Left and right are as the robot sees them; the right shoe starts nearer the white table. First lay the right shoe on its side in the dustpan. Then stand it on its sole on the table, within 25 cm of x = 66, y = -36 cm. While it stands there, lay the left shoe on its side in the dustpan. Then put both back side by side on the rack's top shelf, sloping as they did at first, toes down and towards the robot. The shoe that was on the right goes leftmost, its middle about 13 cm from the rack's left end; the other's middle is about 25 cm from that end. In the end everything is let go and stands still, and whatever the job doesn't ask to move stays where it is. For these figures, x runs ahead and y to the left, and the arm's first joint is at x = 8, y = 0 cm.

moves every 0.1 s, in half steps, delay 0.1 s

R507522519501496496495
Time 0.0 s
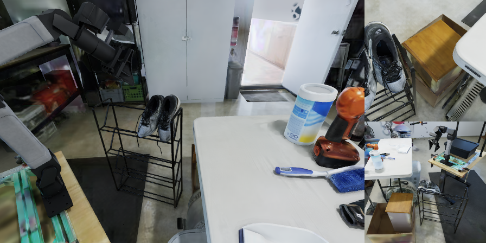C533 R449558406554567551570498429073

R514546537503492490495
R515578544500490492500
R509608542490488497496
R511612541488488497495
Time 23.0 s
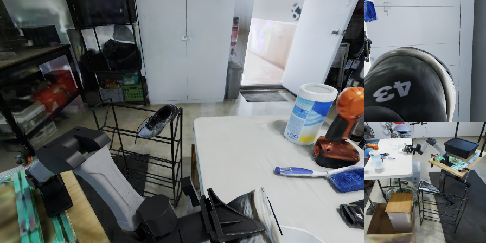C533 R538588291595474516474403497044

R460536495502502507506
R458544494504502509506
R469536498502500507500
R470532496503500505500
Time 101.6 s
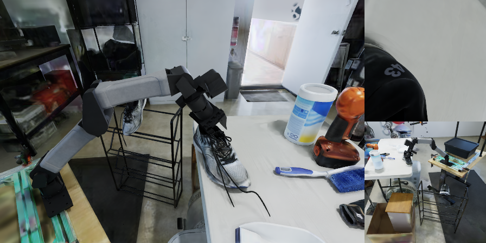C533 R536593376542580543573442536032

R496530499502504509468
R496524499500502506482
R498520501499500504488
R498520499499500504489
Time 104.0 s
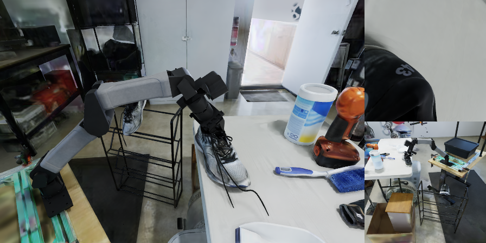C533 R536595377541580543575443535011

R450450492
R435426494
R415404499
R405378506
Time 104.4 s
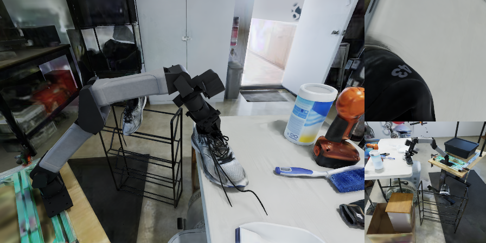C533 R529595376536583542578448537010

R429376507503502488490
R420350517507504481491
R446356514509504476491
R464360511508502473491
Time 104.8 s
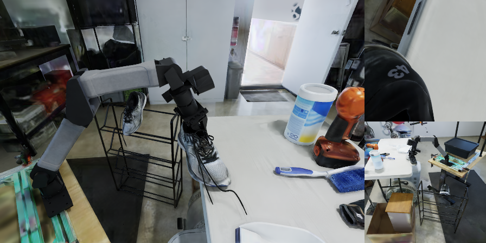C533 R517593377527587540583457536009

R448338514509502469491
R454346510506500471491
R462348508507500467491
R482356503508500463491
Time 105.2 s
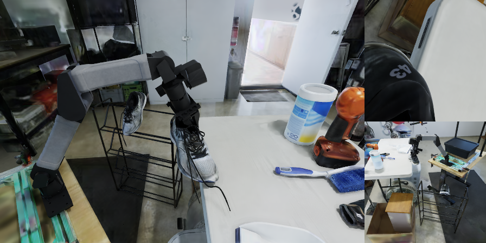C533 R512588380526587541584458536009

R464360511510502465491
R440360522513504470491
R444360522513504470491
R465360515512504466491
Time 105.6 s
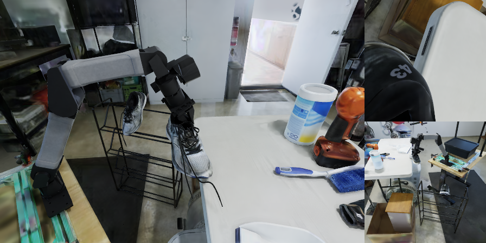C533 R506586382526587541584458534009

R463362513514504466491
R443378524516508471491
R425386537522512473491
R415384551527514472491
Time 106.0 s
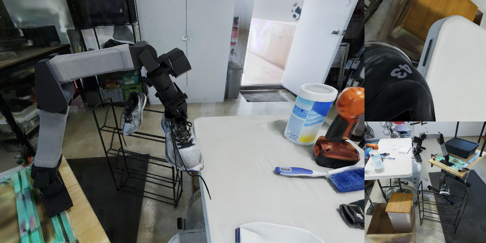C533 R501583386529585543584456530009

R411388552530516475491
R414398546533518478491
R419408544533520480491
R438412528528518481491
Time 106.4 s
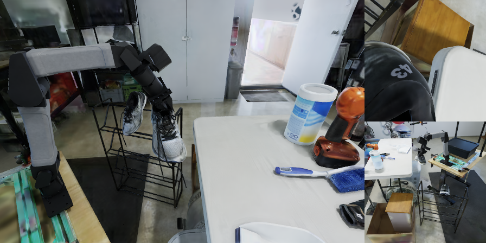C533 R488583396533580550586453520009

R439414531528518481491
R436414534531520480491
R427414540535520481491
R439410531532516482491
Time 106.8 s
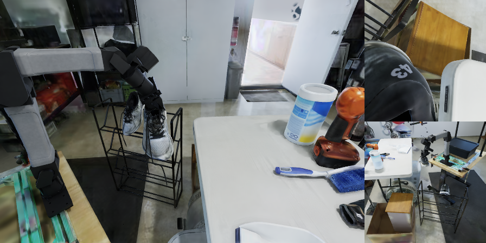C533 R478585403536577552588453511009

R441410531534518483491
R440414535535520481491
R431420539536522483491
R442418529533518484491
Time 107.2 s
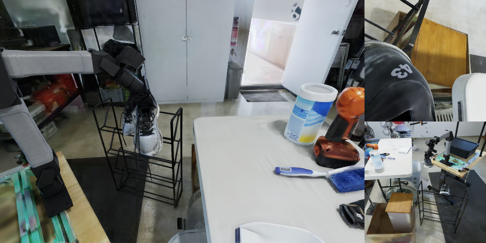C533 R468587411539573556588453501009

R446418528535520485491
R446418530538522484491
R438420536540522484491
R448418529537518486491
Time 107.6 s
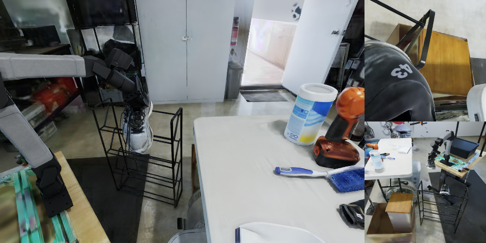C533 R459589418542569559588454491009

R451418528539520486491
R450418532542522485491
R440420537545524488491
R451418528541518489491
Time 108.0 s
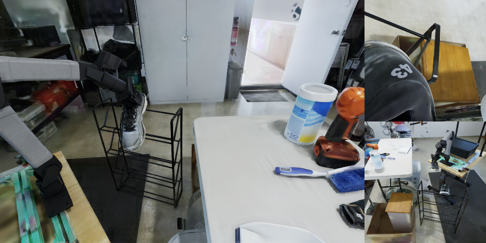C533 R449591426546564561587454482009

R456418525542522491491
R454416531544522490491
R445416539548524491491
R455416529546520492491
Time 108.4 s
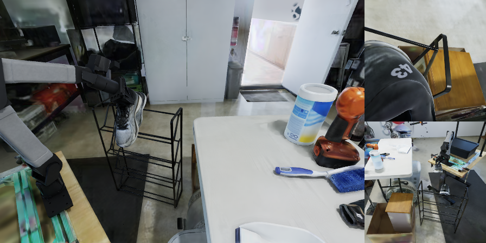C533 R439593433551559563585456472009

R457422527545522494491
R455426533545524494491
R449430542547524495491
R459436534542520497491
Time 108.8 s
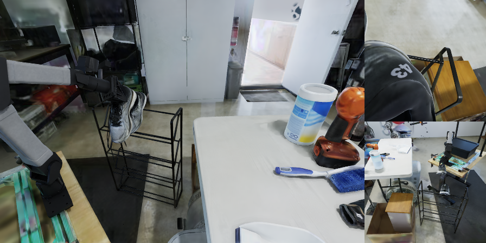C533 R430592440556550566582458462009

R462448531537520500491
R459450534537522500491
R452448545542522499491
R459440536539518501491
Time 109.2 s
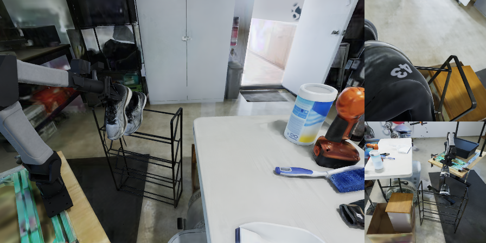C533 R421596447560545566580461454009

R460438539539516503491
R460434545539516501491
R453434557541518501491
R458422553539512503491
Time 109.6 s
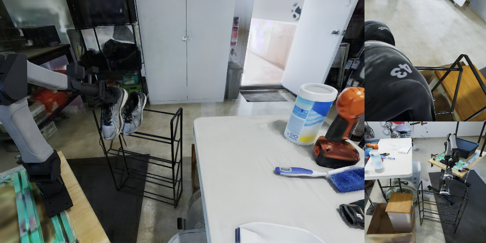C533 R412603451563544564578462450009

R458410559543512504491
R456402569545512502491
R449408577543512502491
R455412564539508503491
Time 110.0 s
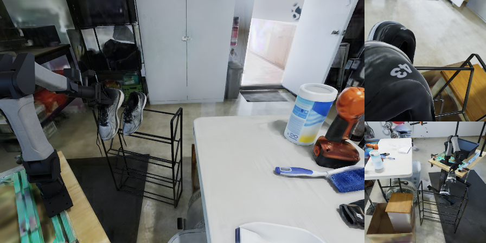C533 R404606459565541564576462447009

R459420563536508504491
R463422571536508504491
R464424577536508504491
R468418562536506506491
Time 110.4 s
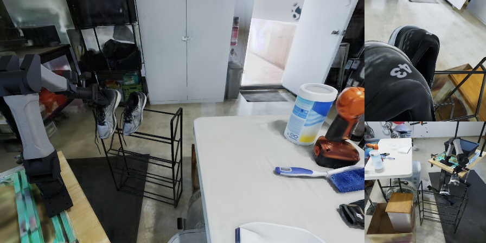C533 R398611466566540564575462446009

R482418557536506506491
R496414559538506506491
R500414560536506506491
R499416556534506505491
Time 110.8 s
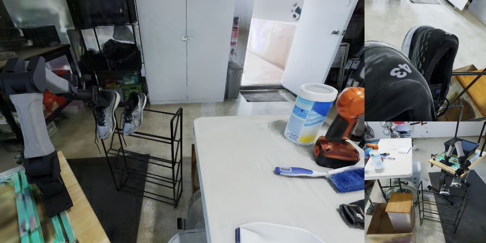C533 R395615471565540564576463446009

R500414552534504505491
R501408548534504505491
R503404547534504505491
R503404549534504505491
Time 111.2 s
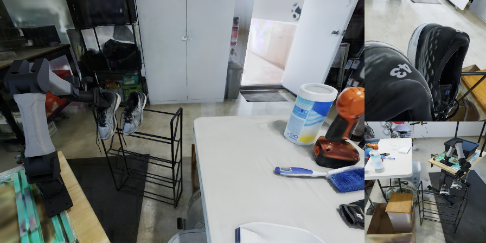C533 R394618473565540564576463446009

R505404549534504505491
R505406547532504505491
R506402543532504505491
R505398541532504505491
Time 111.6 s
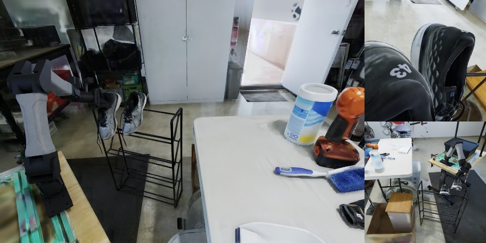C533 R395620475566540564575463446009

R504394538532504505491
R504392538532504505491
R502392536532504505491
R503396534532504505491
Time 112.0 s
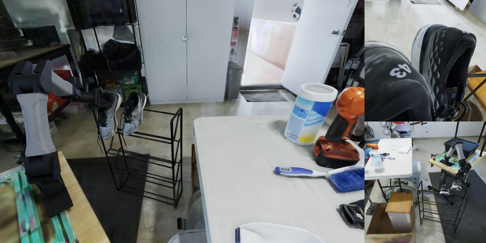C533 R395618477566539565575464445009

R505404528528504504491
R504422516522502504491
R505438505516502502491
R501452502512502501491
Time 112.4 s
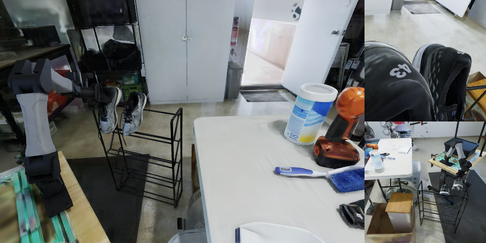C533 R395611480566534567575470441009

R499468502508500500491
R499486502
hold
R498508499
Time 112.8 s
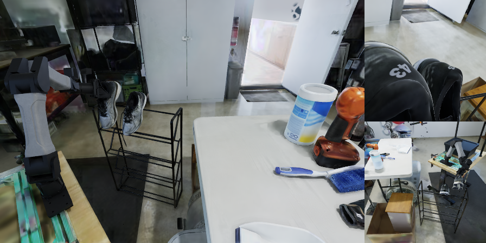C533 R395606481566531568575473439009

R498508499
R498508499
R498506499
R498506499
R498506499
R498506499
R498506499
R498506499
R506520523496500499491
R514534546495500496491
R520548568493502494491
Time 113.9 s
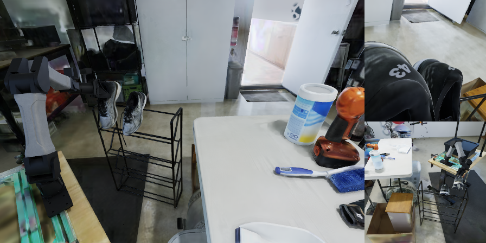C533 R396605483566530569575473439009

R526570572488502492491
R517574549483500493491
R514572539485498496491
R511560536488498497491
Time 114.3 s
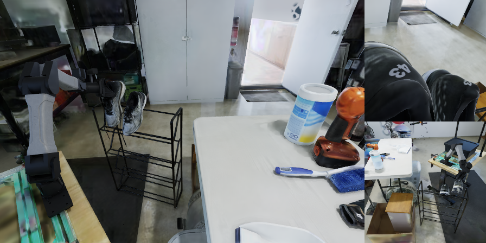C533 R399611492568530567573470439009

R509552536490500497491
R509556527490500497491
R509560519490500497491
R508564515490500497491
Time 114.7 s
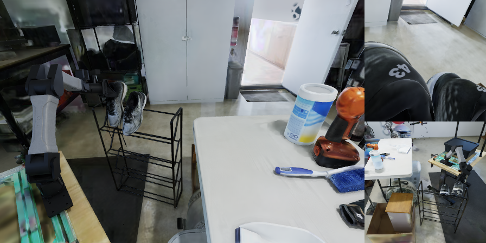C533 R400613496568530567573469439009

R506562514490500497491
R506556514492500498491
R506552514494500498491
R506550514
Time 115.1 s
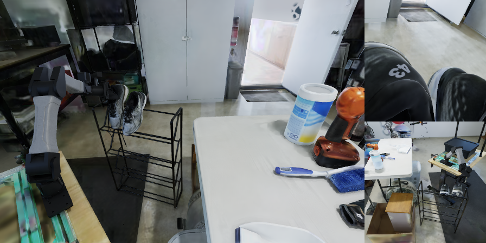C533 R400617498568530567573468440009

R506546510494500500491
R504544507494500500491
R503542505494500500507
R503542505494500500500
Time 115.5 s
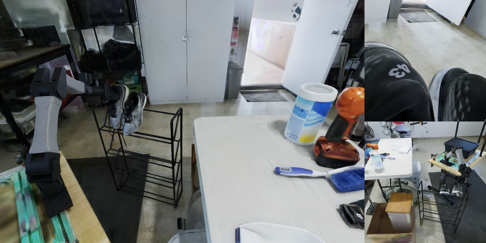C533 R401618498568530567573468440009

R503542505494500500500
R503542505494500500500
R503538503494500500500
R502524501496500499514
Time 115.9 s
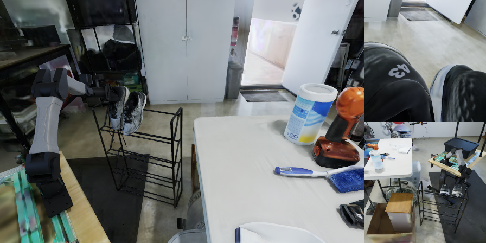C533 R401622499568531566573466441009

R502506501498500499505
R498504499
R498516493494498498494
R498518493
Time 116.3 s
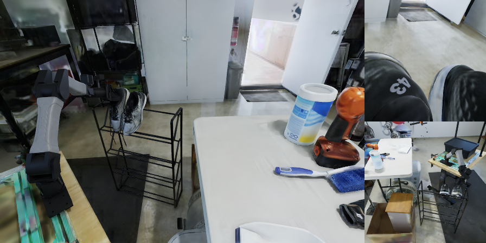C533 R401620500569530566573468439015

R498518493
R498518493
R498516493494498500507
R498516493496498501507
R498516493496500501505
R498516493
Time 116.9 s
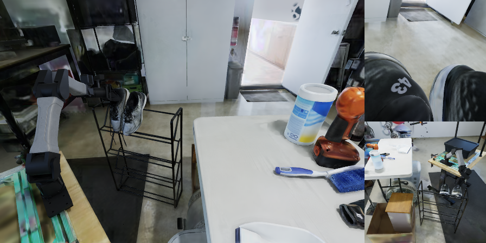C533 R401621500568530566573467440022

R497512495
R499512496
R501510496498500499508
R501510496498500499508
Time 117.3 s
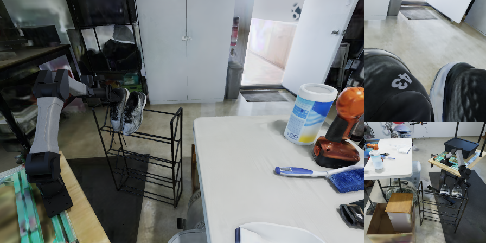C533 R401622499568531566573466440025

R501508496500500500505
R501504498
hold
R501494504
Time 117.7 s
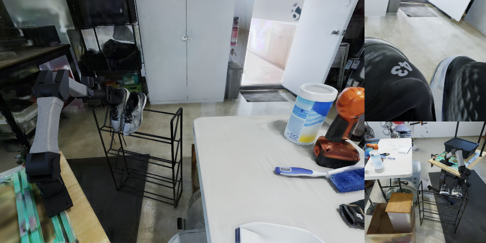C533 R402624498568532565573465441031

R501492504
R499492504
R499494504
R499496502
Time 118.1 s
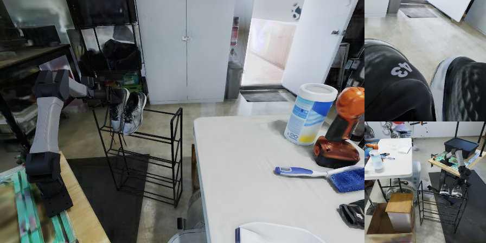C533 R402623498568532566573466441031

R499496502
R499496502
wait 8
R492494492
R482490482
R475486472
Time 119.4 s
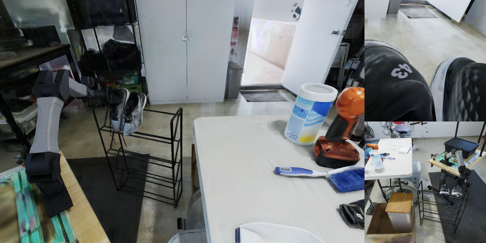C533 R401624498568532566573466441031

R467476464
R461458460
R463436463508504500500
R466436466508504500500
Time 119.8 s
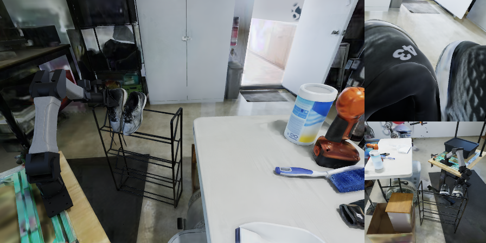C533 R395626493567534566574463444030

R475438470510506501500
R485444473510506501500
R490448476510508501500
R490450476508506500500
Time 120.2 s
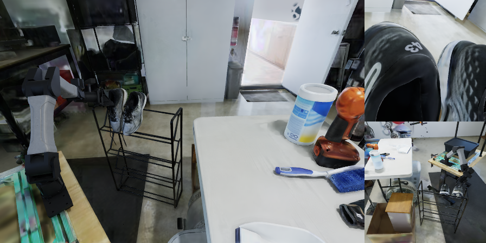C533 R391623490567534566574463444030

R489448478508506500500
R489448480508506500500
R489446480510506501500
R492450483510506501500
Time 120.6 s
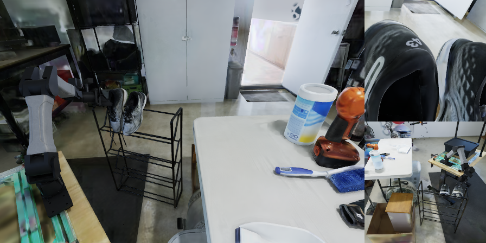C533 R389622488567534566574463444030

R498452485510506501500
R501456488510506501500
R503456488508506500500
R503456490508504500500
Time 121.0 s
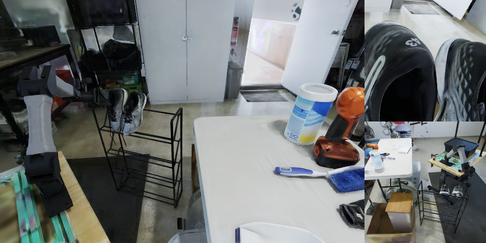C533 R389622487568533566574463443030

R502456492508504500500
R501460496508504500500
R499474498506502502500
R499494498
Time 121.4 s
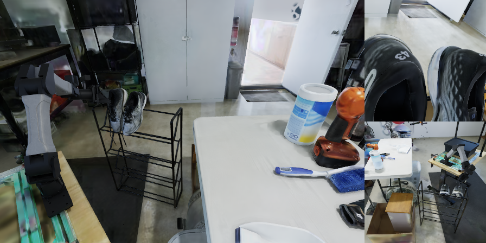C533 R389616486569531566573466440030

R500504500
R501506498
R501506498
R500506500
hold
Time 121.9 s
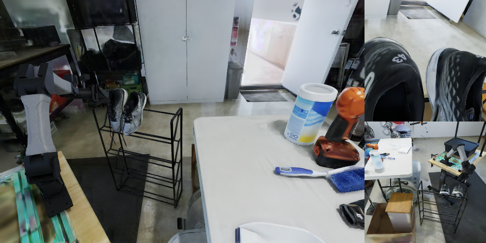C533 R389616486569531566573466440030

hold
hold
R493484479498500499514
R485464458500500500514
R478440444502500501522
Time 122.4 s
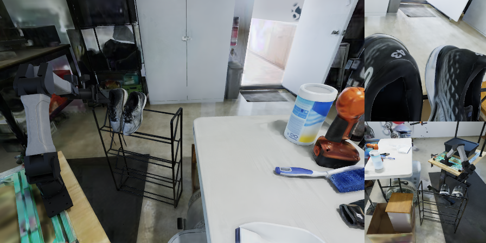C533 R388616482569533565573463442047

R475420443508502502513
R479416442510502501523
R483426441510504501512
R491456460506504500508
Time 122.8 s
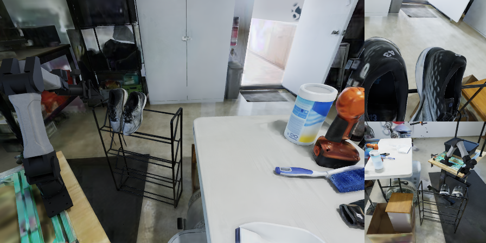C533 R384603472568532566574465442075

R497480482
R504498495
R505504495
R505504497
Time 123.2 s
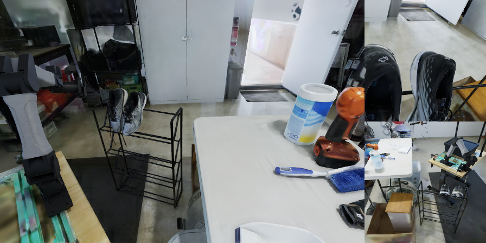C533 R383601471568531567573466441074

R505502497
hold
hold
hold
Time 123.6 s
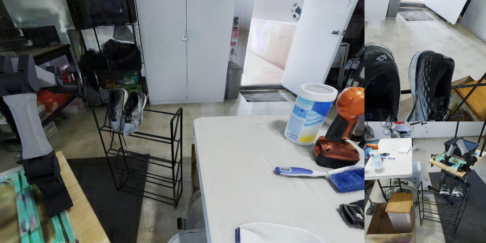C533 R383601470569531566573466440074

hold
hold
hold
hold
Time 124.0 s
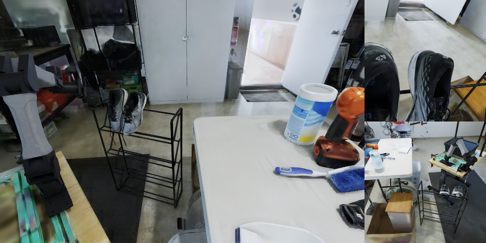C533 R383601470569531566573466440074

hold
hold
hold
hold
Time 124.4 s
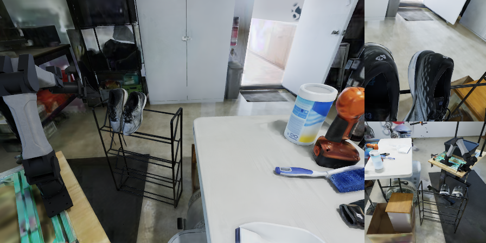C533 R383601470569531566573466440074

hold
hold
hold
hold
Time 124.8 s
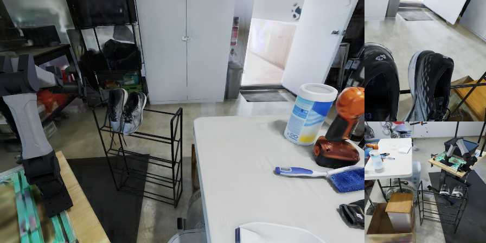C533 R383601470569531566573466440074

done
